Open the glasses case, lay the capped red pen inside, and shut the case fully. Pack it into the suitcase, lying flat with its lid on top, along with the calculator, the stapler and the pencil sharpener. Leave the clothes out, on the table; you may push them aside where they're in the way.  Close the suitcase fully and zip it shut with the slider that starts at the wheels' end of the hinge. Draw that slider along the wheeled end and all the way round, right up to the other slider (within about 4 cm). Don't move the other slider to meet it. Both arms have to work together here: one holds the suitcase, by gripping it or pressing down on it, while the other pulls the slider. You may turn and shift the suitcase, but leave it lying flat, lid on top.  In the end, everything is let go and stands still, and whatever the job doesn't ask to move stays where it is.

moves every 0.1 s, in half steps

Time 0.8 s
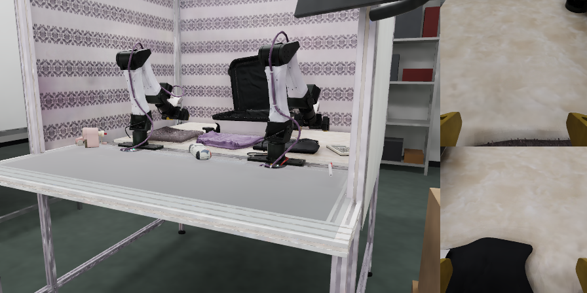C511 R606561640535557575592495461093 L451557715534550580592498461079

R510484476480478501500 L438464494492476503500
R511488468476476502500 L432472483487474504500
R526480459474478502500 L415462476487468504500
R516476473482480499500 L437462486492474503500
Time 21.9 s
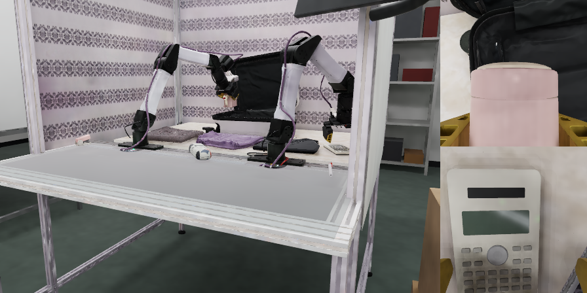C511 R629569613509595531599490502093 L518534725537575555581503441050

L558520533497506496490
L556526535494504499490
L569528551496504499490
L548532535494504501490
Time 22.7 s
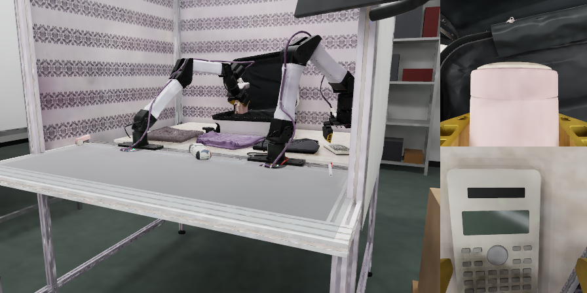C511 R629569613509595531599490502093 L534546737537576553580503440050

L510598509485502507490
L503584504487502506490
L501566506490500502490
L501558506492500501490
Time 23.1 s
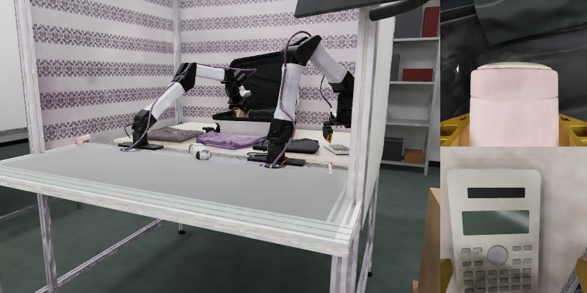C511 R629569613509595531599490502093 L535555737534580549579503439050

L501562506492500501490
L503562508492500499490
L503558508492500499490
L506554509494500499490
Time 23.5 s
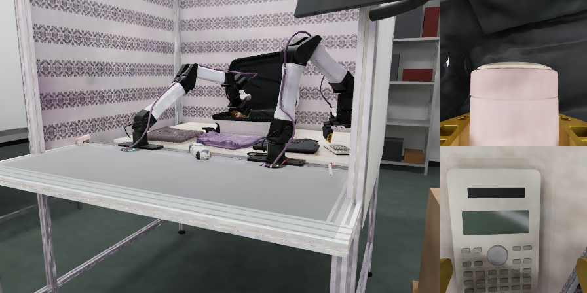C511 R629569613509595531599490502093 L534560736533581548579504439050

L504550510494500499490
L504548510495500497490
L503548508493500497490
L503544508
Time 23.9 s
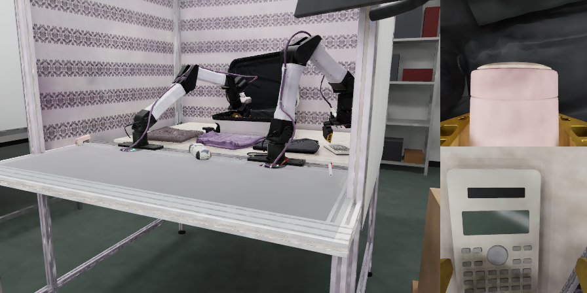C511 R629569613509595531599490502093 L535563736533582547579504439050

L503534508
L503530508
L503530508
L501530508
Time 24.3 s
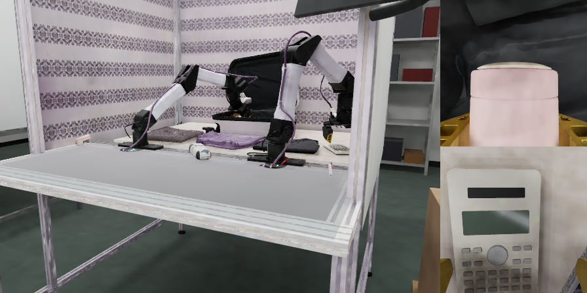C511 R629569613509595531599490502093 L535563736533582547579503438050

L501530508
L501528504
L498528502
L494526501
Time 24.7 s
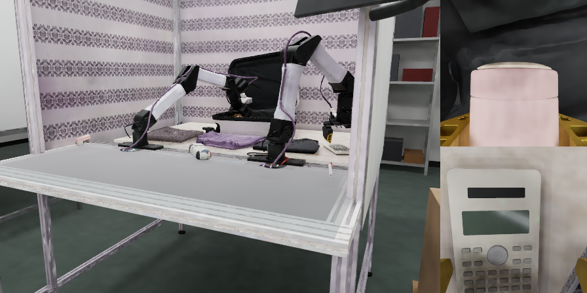C511 R629569613509595531599490502093 L537564737536581547578501438050

L492526499495498505490
L489526498495498505490
L489526498495498505490
L489526498495498505490
L489526498495498505490
L489524498495498505490
L491524497495498505490
L491524497495498505490
L491524497495498505490
L491524497497498505490
L491524497495498505490
L491524497495498505490
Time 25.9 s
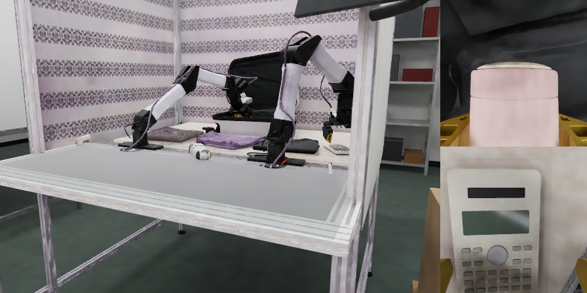C511 R629569613509595531599490502093 L537564737537580547578501438050

L489524496495498505490
L489524496495498505490
R496504499500500502500 L489528496495498505490
R494508499499500504500 L487532496495498507490
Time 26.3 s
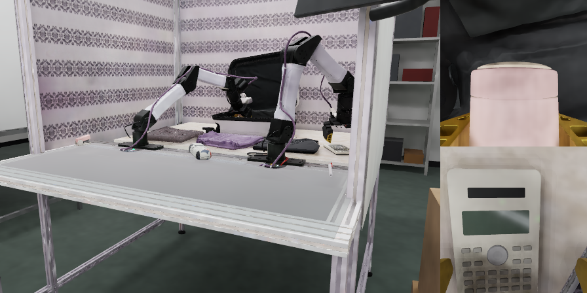C511 R629569613509595531599490502093 L537564738537580547578501438050

R489514498 L485536494495498507490
R485516496497500507500 L483540495493498507490
R485518494497500507500 L480540491493498509490
R480522491497500509500 L478540489492498511490
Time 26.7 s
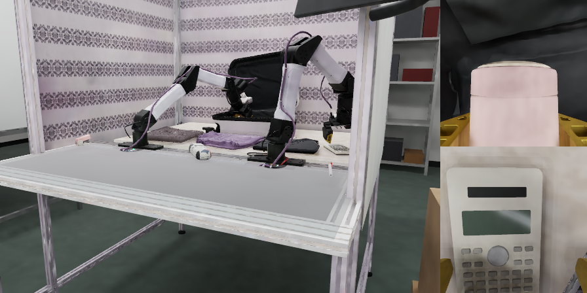C511 R629570613508595530600491502093 L538563739539578549578500438050

R481520493497500509500 L478540487490498512490
R483518493497500507500 L475540486490498512490
R483516493497500507500 L477540485490498512490
R483516493497500507500 L475540486490498512490
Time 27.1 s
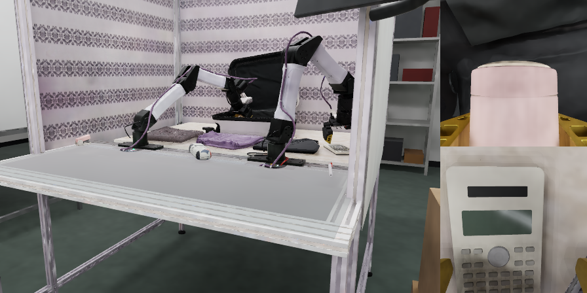C511 R628570613508595530600491502093 L538563739539578549578500438050

R483516493497500507500 L475542486490498514490
R483516493497500507500 L475542486488498514490
R483514493497500507500 L475542486488498514490
R487510496 L475540484488498514490
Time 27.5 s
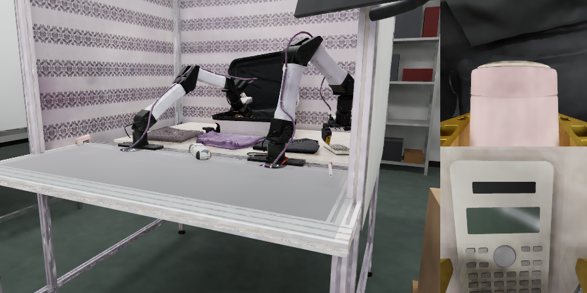C511 R627572612506595529600493502093 L538563739539578549578500438050

R493506497 L475540484488498514490
R496502499 L475540484488498514490
R496502499 L475540484488498514490
L475540484488498514490
L475540486488498514490
R500500500 L500500500500500500490
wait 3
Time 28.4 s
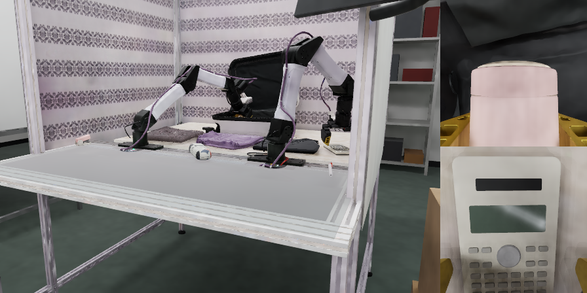C511 R626573612505596529600494502093 L538563739539578549578500438050

hold
R502498502
R502498502 L500502498500500500522
R502498502 L500502498500500500522
R502498502 L500496500500500500514
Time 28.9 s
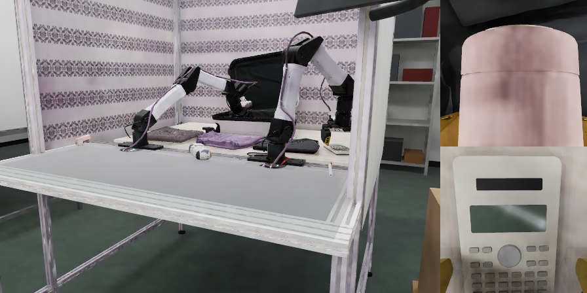C511 R626573612505596529600495502093 L537569738537580547578500438070

R502498502 L507464503505500495500
R502498502 L503450508507498495500
R502498502 L503450508507498495500
R502504500 L498434498507498495500
R500512500498500502500 L490416489509498494500
R498516498 L482392479511498494500
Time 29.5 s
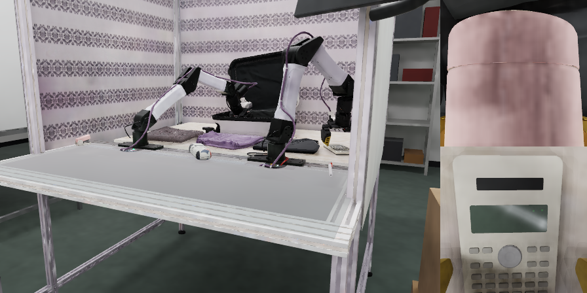C511 R626573612504596528600495502093 L537569737538580546578499437070

R498518498497500505500 L472372468513498492500
R498514498 L471360462515498491500
R500510500 L481388471513498494500
R500510500498500502500 L472402476511494494500
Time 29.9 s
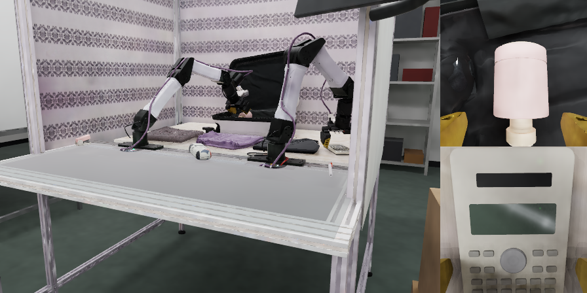C511 R625575612502596527600498502093 L533554735540577549578499438070

R500512500 L461418472508492499500
R500516498499500504500 L447416464506490501500
R500510500 L461422472508492499500
R502506500 L447422484508488497500
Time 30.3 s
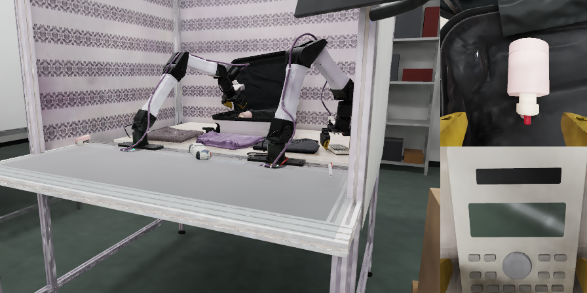C511 R625577611499597526600500502093 L527545732539576552581499441070

L432434493504484499500
L414442494502480502500
L429450498502482502500
L419454501502480502500
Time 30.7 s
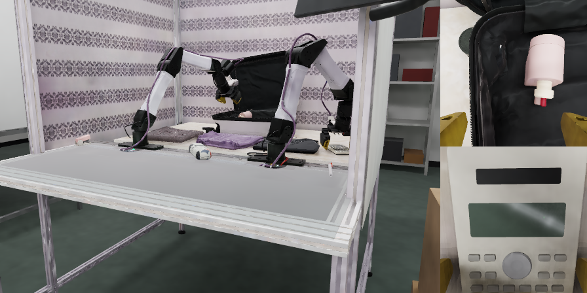C511 R625577611499597526600500502093 L519539731535576555585499447070

L413458500500478500500
L398464499498474502500
L419462499500480502500
L420460495502478502500
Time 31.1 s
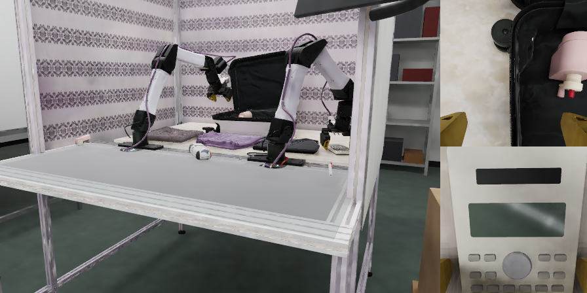C511 R625577611499597526600500502093 L507537733529577556590498456070

L417464489500478502500
L400470486498474502500
L417468491500480502500
L415468488500478502500
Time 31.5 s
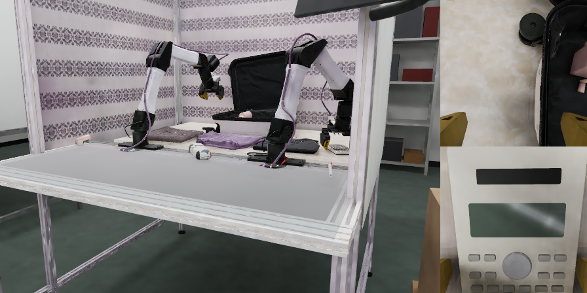C511 R625577611499596526600500502093 L495534733523578558594498466070

L414472482500478502500
L401476476499474504500
L419476479501478504500
L419474479501478504500
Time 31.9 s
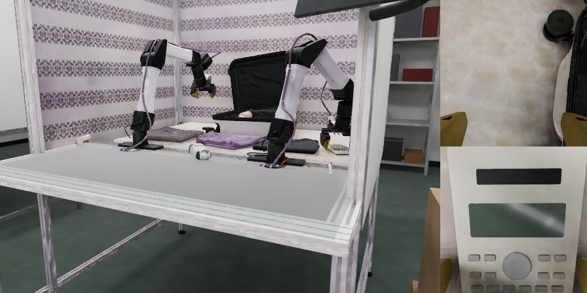C511 R625577611499596526600500502093 L484533732517579558597498476070

L415480474500478502500
L399484468497474505500
L417482473499478504500
L420480471501478504500
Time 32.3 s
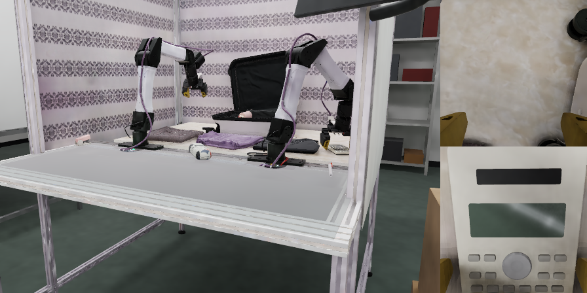C511 R625577611499596526600500502093 L472531730510580559599497486070

L417488463499478504500
L401494455497474505500
L421488464499478504500
L423488462501476504500
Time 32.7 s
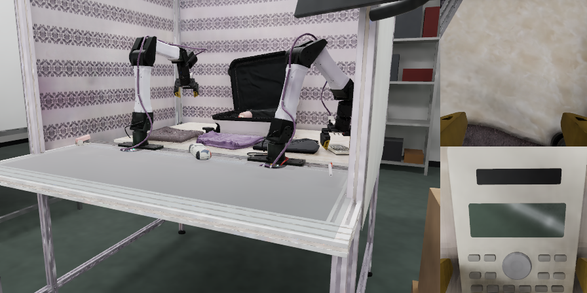C511 R625577611499596526600500502093 L462531726504582558600497496070

L422494458499476504500
L404500449497472507500
L422496458499478506500
L425496454499478506500
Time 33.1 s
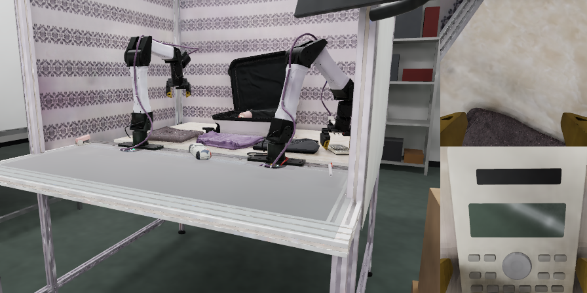C511 R625577611499596526600500502093 L451531722498582557600497508070

L423502450499476504500
L409508440497472507500
L427502451497476507500
L431502449497476507500
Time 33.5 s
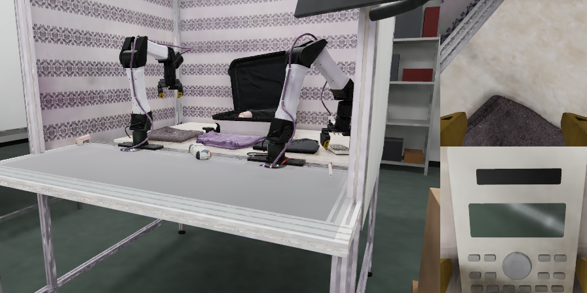C511 R625577611499596526600500502093 L440531716491583555598497520070

L430508445497476507500
L414518431495470507500
L432510442497476507500
L436510442497476507500
